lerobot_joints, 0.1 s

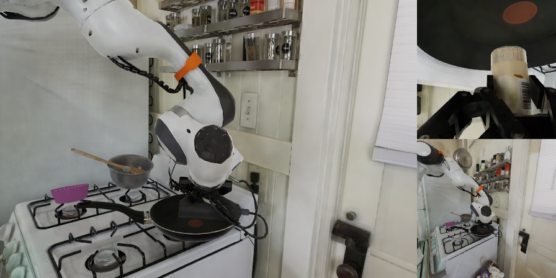R joints 19 19 -41 -132 87 119 -136, 568 -46 153, 49 65 -59, -78 63 5, 43. Camera 77 -629 456, 64 75 -19, 76 -65 4
{"j1.pos": 18.6, "j2.pos": 18.8, "j3.pos": -40.8, "j4.pos": -132.0, "j5.pos": 87.3, "j6.pos": 118.6, "j7.pos": -136.1, "grip.pos": 49}

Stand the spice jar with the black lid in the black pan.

{"j1.pos": 15.8, "j2.pos": 24.6, "j3.pos": -38.5, "j4.pos": -129.1, "j5.pos": 92.8, "j6.pos": 116.3, "j7.pos": -141.8, "grip.pos": 4}
